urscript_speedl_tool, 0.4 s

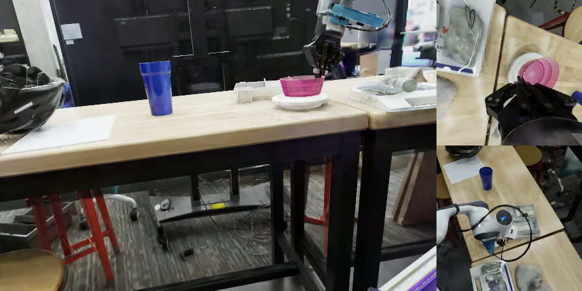R 274 105 833, -23 97 -10, -91 -25 -34, 3. Camera 173, -3 32 95, 100 8 0

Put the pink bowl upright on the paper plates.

speedl(in_tool([0.001, -0.007, 0.023, 0.00, 0.00, 0.00]), a=5)
rq_move(255)
